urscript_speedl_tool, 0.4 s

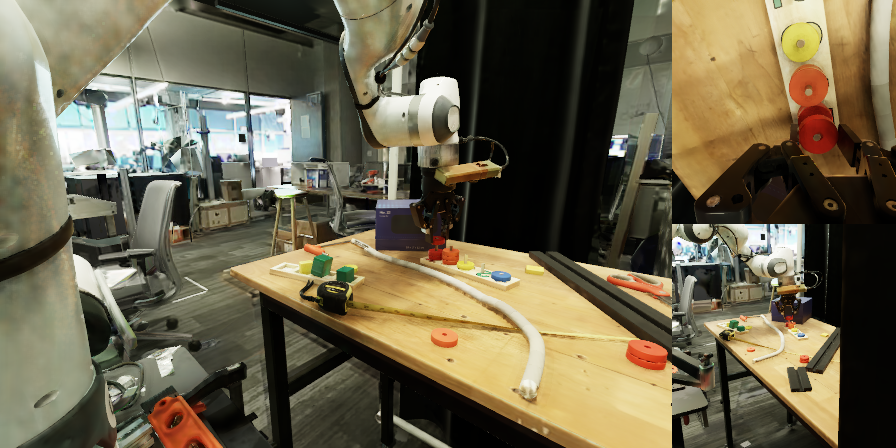R 236 198 766, 5 100 8, -93 8 -35, 36. Camera 267, 0 21 98, 100 2 0

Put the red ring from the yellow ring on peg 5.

speedl(in_tool([0.000, -0.002, 0.007, 0.00, 0.00, 0.00]), a=5)
rq_move(189)
